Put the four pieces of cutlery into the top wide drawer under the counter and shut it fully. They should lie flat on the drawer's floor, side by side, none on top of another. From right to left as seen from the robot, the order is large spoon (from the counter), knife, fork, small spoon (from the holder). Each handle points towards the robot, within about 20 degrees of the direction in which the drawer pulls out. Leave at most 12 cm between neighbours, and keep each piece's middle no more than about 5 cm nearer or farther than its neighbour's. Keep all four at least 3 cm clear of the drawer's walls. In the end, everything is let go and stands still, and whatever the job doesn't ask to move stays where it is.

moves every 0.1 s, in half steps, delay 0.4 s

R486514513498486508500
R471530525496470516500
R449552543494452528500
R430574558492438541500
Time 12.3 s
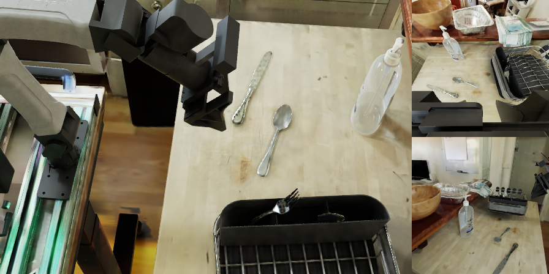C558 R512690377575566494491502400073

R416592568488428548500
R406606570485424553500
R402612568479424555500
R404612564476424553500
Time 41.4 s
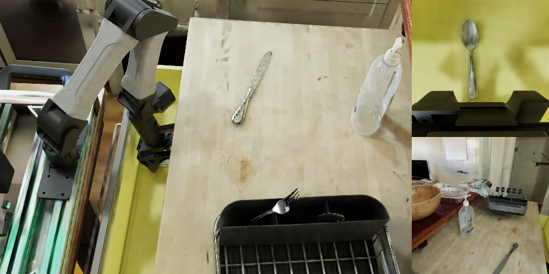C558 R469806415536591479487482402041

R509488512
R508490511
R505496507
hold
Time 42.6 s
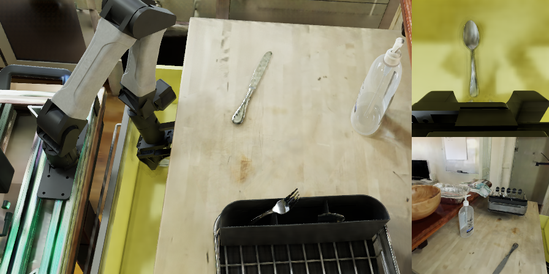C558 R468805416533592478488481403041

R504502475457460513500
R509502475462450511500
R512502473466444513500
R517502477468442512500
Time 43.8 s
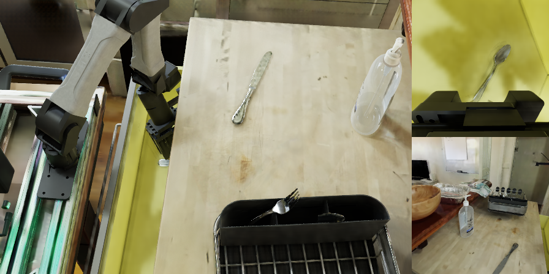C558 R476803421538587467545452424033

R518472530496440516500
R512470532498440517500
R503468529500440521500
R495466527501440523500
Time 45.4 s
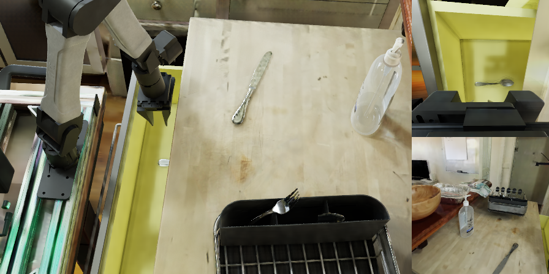C558 R473772427510599512599491490033

R599416472508514502514
R627440466507514499509
R639474461504514502507
R639498457502516505500
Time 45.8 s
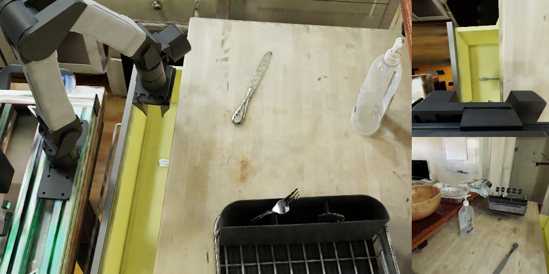C558 R474753422502597525599501485039

R630510461503514506500
R623512466504514505500
R596512474504510502500
R573512483504506502500
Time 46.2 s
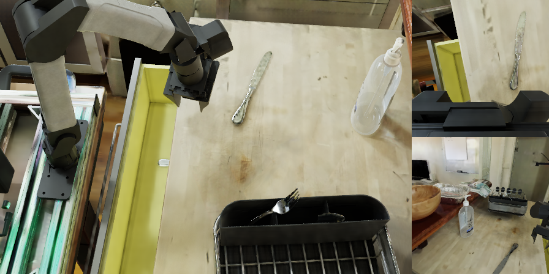C558 R497742417510595529596499472052

R534512491
R514514496
R501514498
R499514497
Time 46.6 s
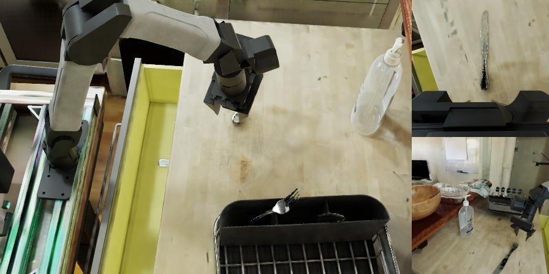C558 R518742411513594530593499462052

R504514497
R504514497
R504512497
R504506497
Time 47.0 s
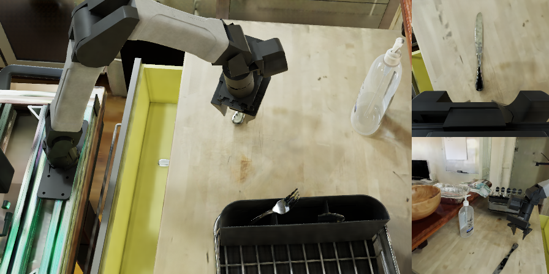C558 R520742411513594531592500461052

R505500498
R504498500
hold
hold
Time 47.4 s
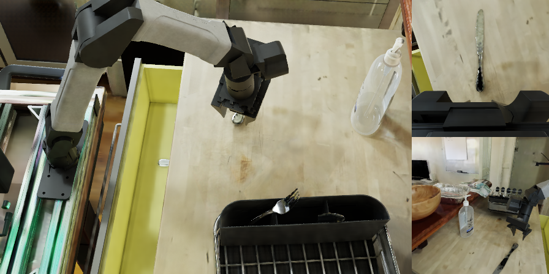C558 R520744411511594531593502462052

hold
R506510523500502500500
R514518546499506497500
R517532552
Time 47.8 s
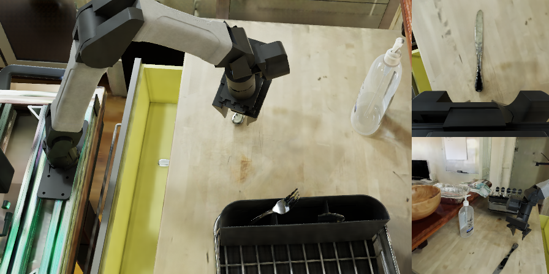C558 R521744411511594531593501462052

R517538552500502496500
R513534530
R512528511498504495500
R505522503497504496500
R496524498
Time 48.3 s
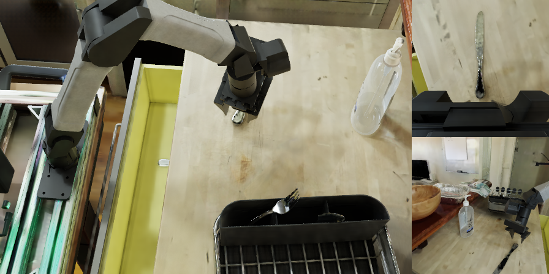C558 R521747416510594531593503462052

R489524494
R487520495496504503500
R490516497
R492512498
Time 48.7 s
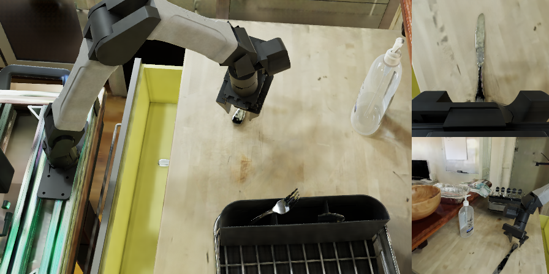C558 R523751419512594532593501463052

R492512498
R492512498
R493510496
R497506496
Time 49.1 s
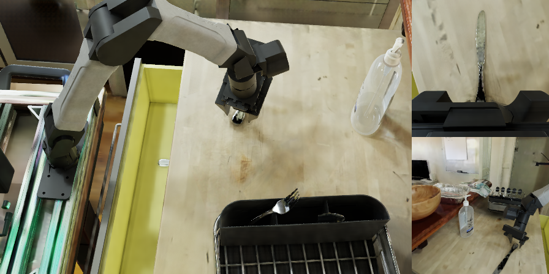C558 R523752418511594532593502463052

R497504496
R497504496
R496504498
R496504498
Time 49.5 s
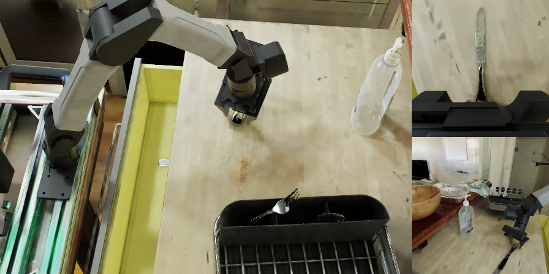C558 R522753418511594532592502461052

R496504498
R496504498
R496504498
R496504500
R496504500
R496504498
R496504498499500502460
R496504498499500502460
R494502499499498502461
R496502500499498502477
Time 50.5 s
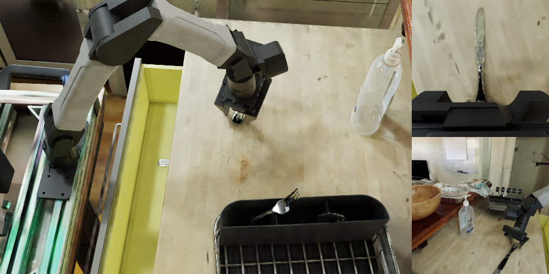C558 R522753418512594531592501461052

R496502500499498502478
R496502500499498502478
R490480497499498506490
R484456496498498508490
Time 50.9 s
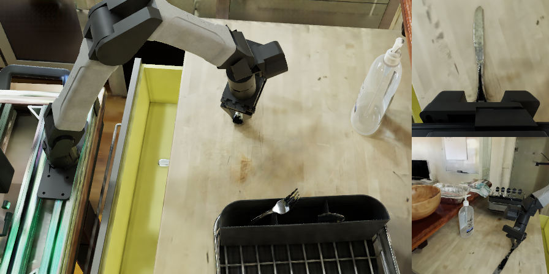C558 R522753418513594531592501460022

R476432494497494505490
R475410496499492497490
R445416493501484489490
R413428492504476484490
R379452489504472488490
R375470492503470490490
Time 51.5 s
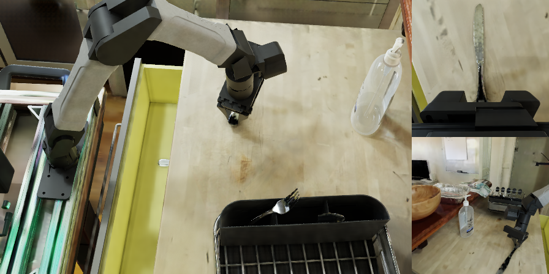C558 R518752417507596529592505461022

R383476494506472489490
R389476495508472486490
R398476495509474484490
R405478499509476484490
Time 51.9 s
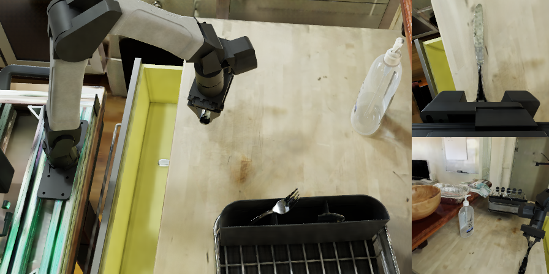C558 R499746412502596527595506470022

R434480505508480486490
R455480508508484489490
R488480509507492490490
R506482510507496490490
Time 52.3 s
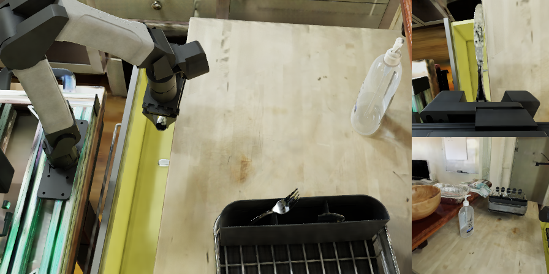C558 R475747408498597526598507483022

R514482512507498490490
R514482512507498490490
R514482512507498490490
R516480513507498490490
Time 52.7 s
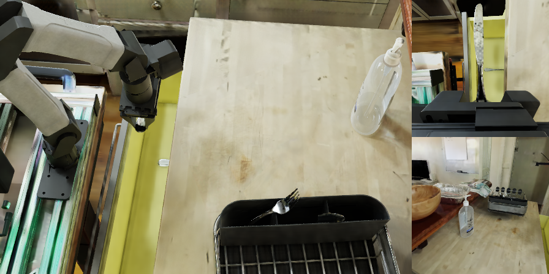C558 R466746407498596527599505490022

R516482513507498492490
R512488511506498494490
R510490510505498496490
R509490509
R509492509
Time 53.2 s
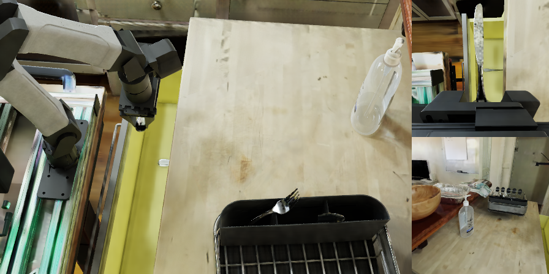C558 R466745408499596527599503490022

R505494507
R502498505
R499500502
hold
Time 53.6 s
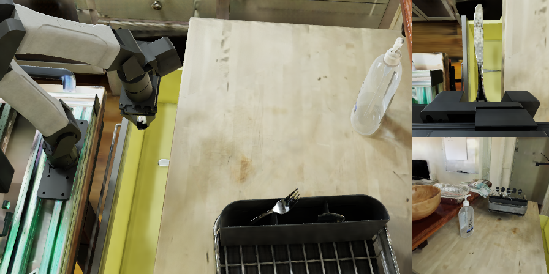C558 R467744408501596528600502491022

hold
hold
R513524505498502495490
R528548511499506488490
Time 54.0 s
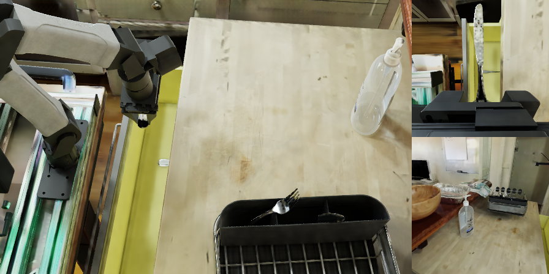C558 R467744409501596529600501492022

R527586508494508490490
R517614498489512494490
R509616491485512494490
R513602493486512488490
R523582499486510479490
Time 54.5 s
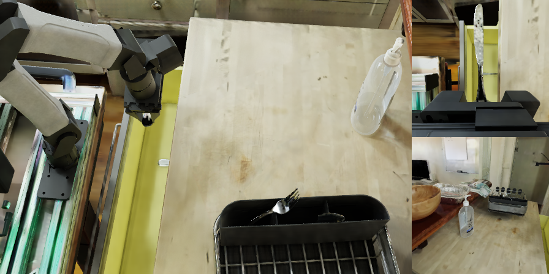C558 R470747411504595531600498492022

R530572500486508475490
R530566498487508473490
R528564495486510472490
R532560492487514470490
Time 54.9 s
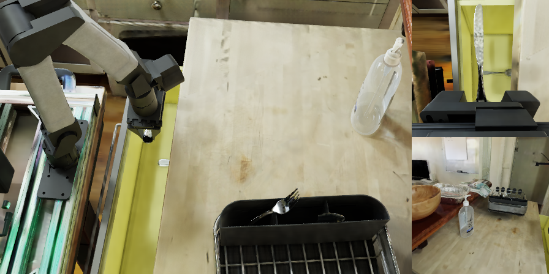C558 R468763410502597525600500491022

R536558492485516469490
R544554490487520466490
R549552490486522463490
R548546492489530458490
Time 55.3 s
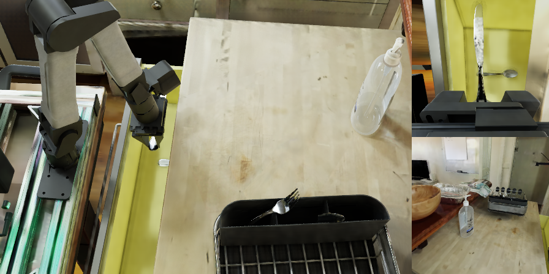C558 R470774412511598519599491491022

R548542496492534455490
R541540499494540452490
R538540498495546450490
R536538497498550453490
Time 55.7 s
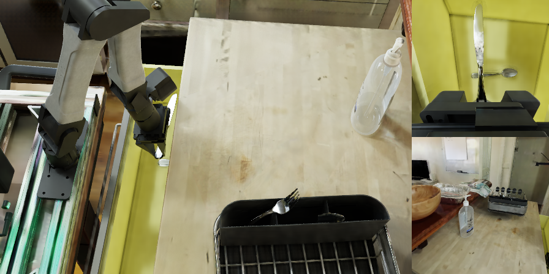C558 R474785411523597510597478488022

R535536494498554458490
R534530496501558464490
R527530496500560470490
R505524491503562481490
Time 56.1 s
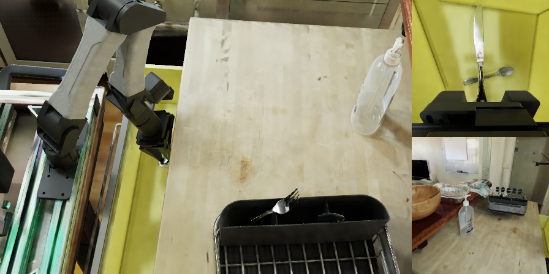C558 R477794413541591502589461477022

R483522482501564494490
R461518475504564502490
R450518475503564506490
R443516479507562508490
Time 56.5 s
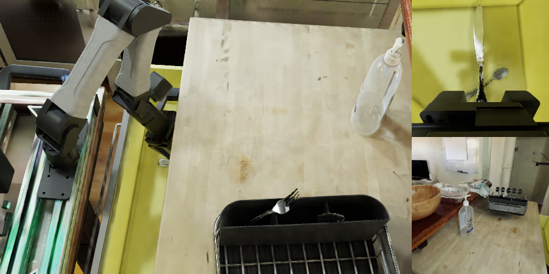C558 R484800418554584494574450456022

R442514485509562509490
R447512492512562507490
R453510499515560506490
R459510508519560503490
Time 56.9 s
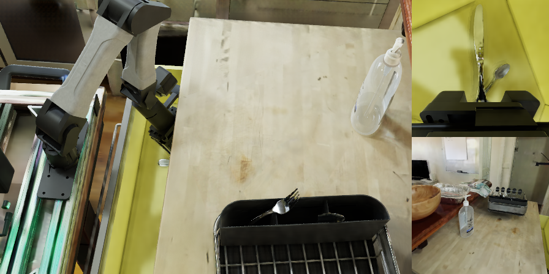C558 R483803421552585488561453436022

R465508511519558503490
R469504511521558502490
R473502513522558501490
R479500514523556499490
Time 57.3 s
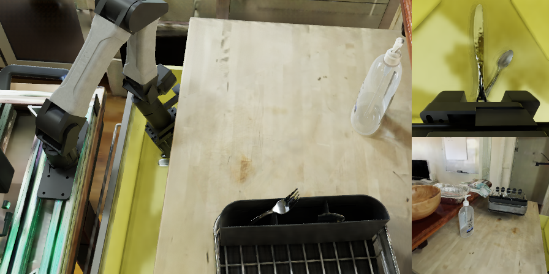C558 R477805423545588482543461418022

R487498516525556495490
R499498518527550492490
R508498515527546487490
R515500506521532486490
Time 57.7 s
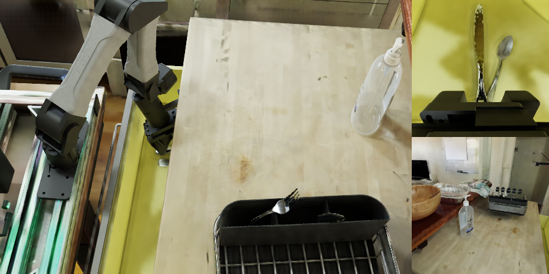C558 R472806427538591482517474405022

R521502495515520485490
R521500491508512489490
R514500487505508491490
R506500485500508496521
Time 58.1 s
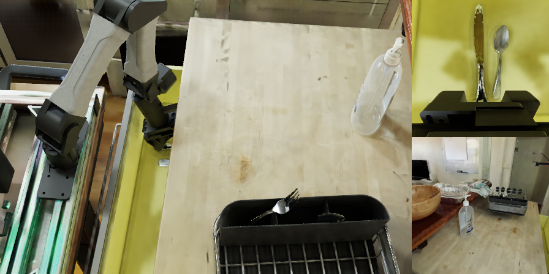C558 R471807431537592486497486401022

R502502480497506496521
R500502479496506498520
R498502478496506498500
R498502478496506500500
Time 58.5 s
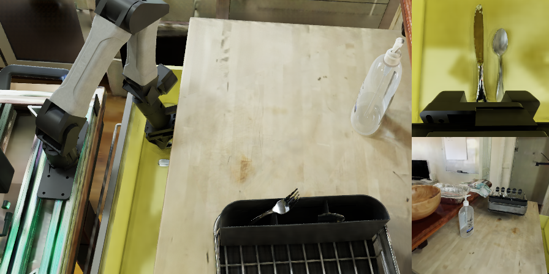C558 R474807433540591490492493401022

R499502481496504500500
R501502489
R487494491496502507500
R473488492497502514500
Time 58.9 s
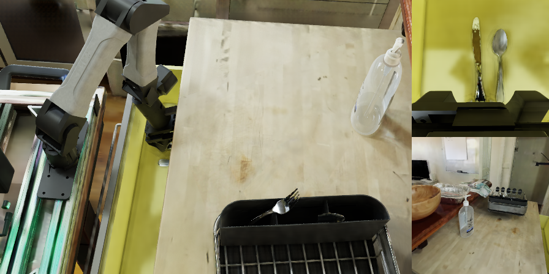C558 R474807432541591490491494401043

R468484496499500515500
R470480504503500515500
R480484512505498512500
R486490513504498509500
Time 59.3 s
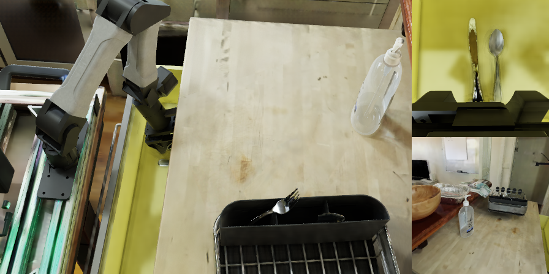C558 R474807431540591488489492401043

R489494512503498506500
R489494512503498506500
R493494512504498505500
R493494512504498505500
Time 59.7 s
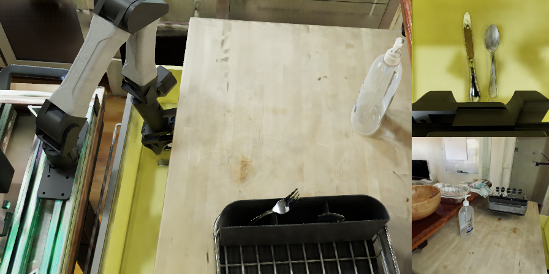C558 R471805429536592487488491401043

R496494512
R499496511
R499498506
hold
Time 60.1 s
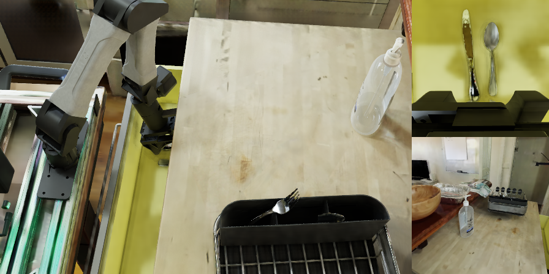C558 R470805429535593486488490401043

hold
hold
hold
R496500491484492505495
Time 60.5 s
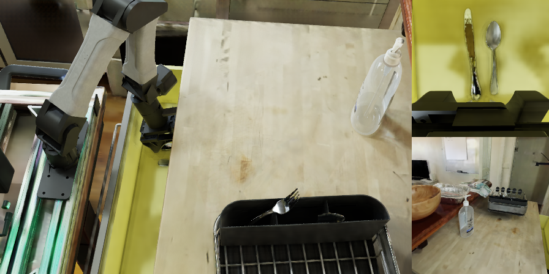C558 R470804430533594488488492401043

R491498479466486509495
R496498482456482510495
R496498478450478509500
R497502460445472509495
R496504441441466509500
R497502421440460506500
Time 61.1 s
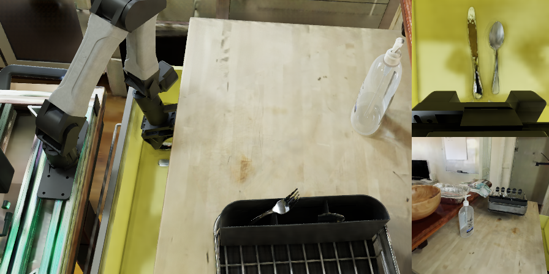C558 R470804433532594485492487401036

R506496417444456504500
R513494421449452502500
R520494429453448502500
R523494440461444504500
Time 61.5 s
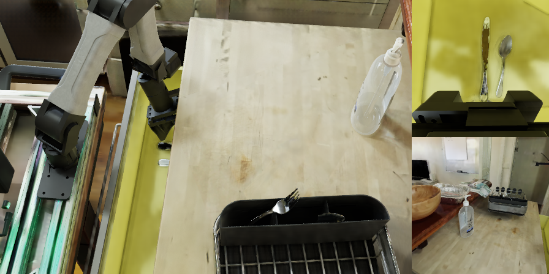C558 R473803437534591476502473404031

R525496445468440505500
R521496452472440510500
R523494465477440513500
R526490485483440516500
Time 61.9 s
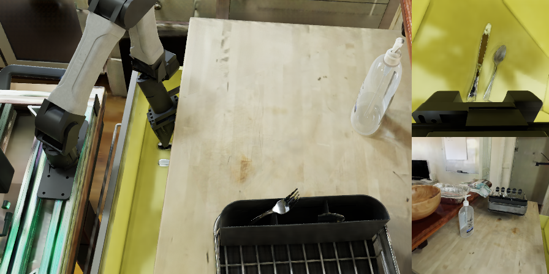C558 R475800429540585465525453415031

R528488495484442517500
R526486503488442518500
R521486507490444519500
R514484508493442521500
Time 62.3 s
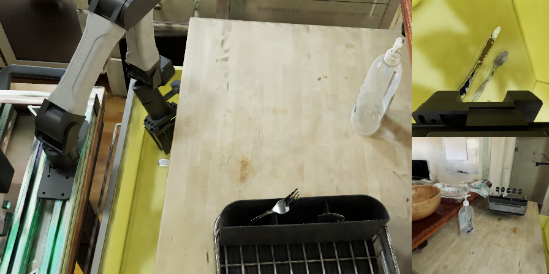C558 R476800423543583465548446430031

R509484509495442522500
R499478511497444526500
R495474513500446530500
R486462513504448534500
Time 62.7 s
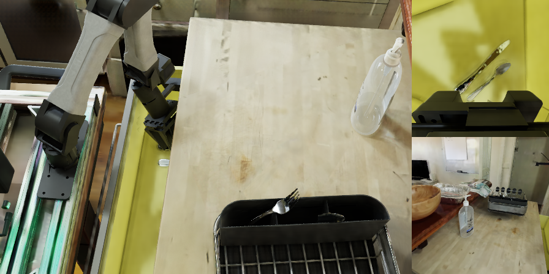C558 R479797423544586473571448453031

R478454511509450539500
R468442501513458543500
R459434492516464545500
R452428483522470548500
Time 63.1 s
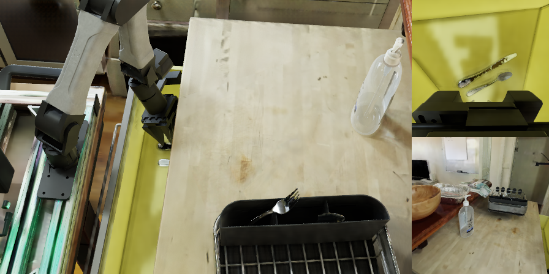C558 R478793425539591484587458474031

R447424476524474549500
R446420469526482548500
R447418460528488549500
R459402458522498539500
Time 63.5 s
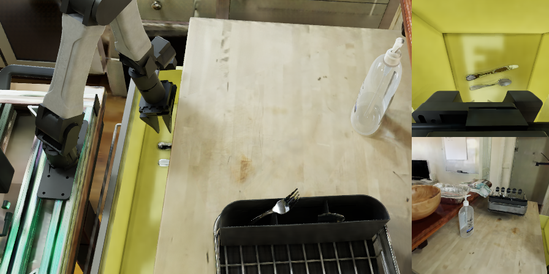C558 R476782428524597500596476488031

R470388459518504530500
R495384450518514517509
R526384439523524508509
R548402410526536503510
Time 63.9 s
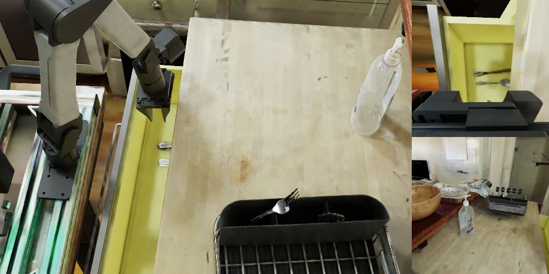C558 R473768427509598517599493490031

R557418394528540499500
R559428386527542496500
R564428389529542493500
R572424391529544488500
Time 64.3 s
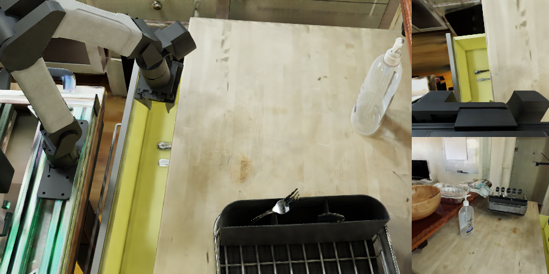C558 R477745419508594532597500477041

R579420392529546484500
R580422389527546483500
R581428387527548483500
R582436383526548482500
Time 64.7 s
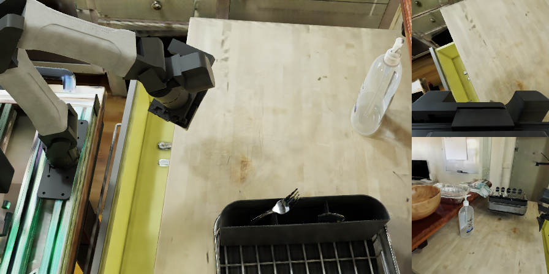C558 R490732398524588540585501448044

R582438381525552479500
R585438376524554477500
R594438369521556473500
R589446373517552473500
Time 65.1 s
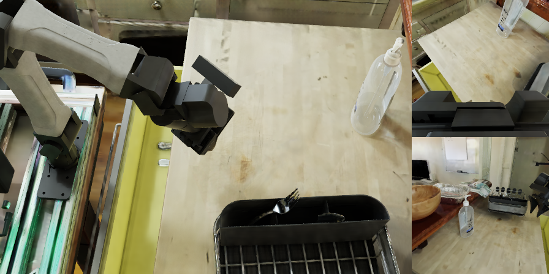C558 R504717378548578540566498425044

R582456378513546475500
R561474408511534483500
R546488427508524489500
R528500456506514494500
